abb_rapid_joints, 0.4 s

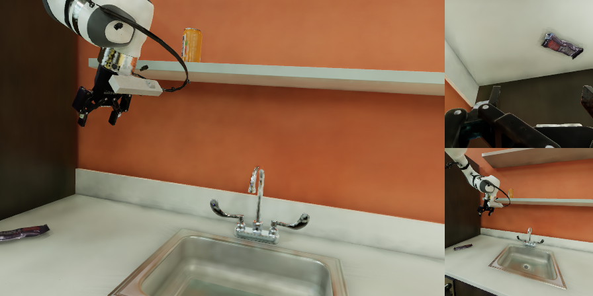R joints 54 -1 -46 -119 30 127 -86, 574 171 324, 14 43 -89, -97 25 -3, 84. Camera -79 -378 402, 95 28 -15, 30 -95 7
MoveAbsJ [54.4,-0.9,-45.5,-118.9,29.9,127.0,-85.7], vmax, fine, tool0;
g_MoveTo 83.8;

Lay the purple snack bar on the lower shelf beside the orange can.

MoveAbsJ [53.8,10.2,-43.9,-116.4,41.6,121.2,-107.5], vmax, fine, tool0;
